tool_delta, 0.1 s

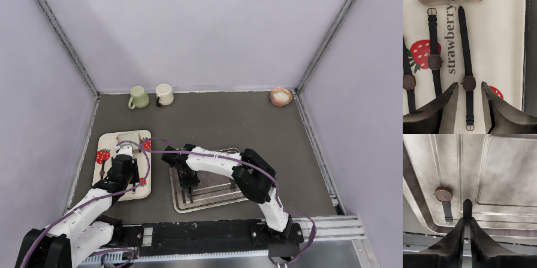R -38 885 280, -2 100 0, 97 2 22, 9. L -285 872 345, -9 72 69, 99 0 12, 31. Camera 918, 1 85 53, 100 -1 0

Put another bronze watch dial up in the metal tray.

R499501503500501501491 L500500500500500500501
